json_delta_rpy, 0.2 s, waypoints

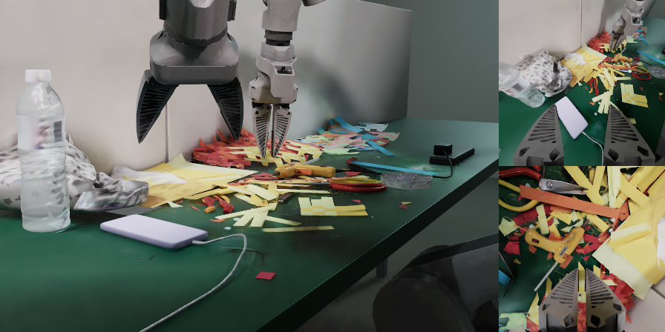R 624 -32 46, 17 -12 -98, 73 69 4, 15. L 464 433 147, 45 -46 -76, -71 -70 0, 119. Camera -28 1022 239, 55 -82 -18, -83 -55 0

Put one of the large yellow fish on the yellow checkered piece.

{"right": {"position": {"x": 1.0, "y": 0.8, "z": 1.3}, "rotation": {"roll": 0.2, "pitch": 0.0, "yaw": -0.3}, "grip": 0.00}, "left": {"position": {"x": 0.0, "y": 0.0, "z": -0.1}, "rotation": {"roll": 0.0, "pitch": 0.1, "yaw": 0.0}}}
